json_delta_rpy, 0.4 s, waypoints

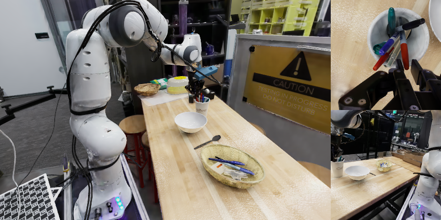R 577 225 149, 13 3 -99, -99 -9 -13, 20. Camera 3 -513 543, 39 80 -46, 88 -47 -6

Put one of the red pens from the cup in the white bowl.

{"arm": {"rotation": {"roll": 0.7, "pitch": -0.1, "yaw": -0.7}, "grip": 0.00}}
